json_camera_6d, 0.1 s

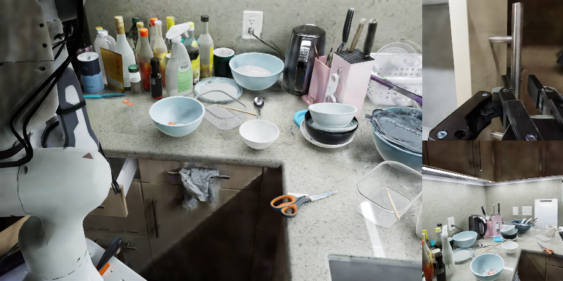R -408 188 1148, 14 53 84, -10 85 -52, 23. Camera 766, 0 -80 -60
{"arm": {"position": [-0.408, 0.188, 1.148], "rotation": [0.985, 0.015, -0.171, -0.103, 0.847, -0.521], "gripper": 0.023}}

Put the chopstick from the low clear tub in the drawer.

{"arm": {"position": [-0.413, 0.162, 1.114], "rotation": [0.984, 0.024, -0.174, -0.113, 0.844, -0.524], "gripper": 0.023}}
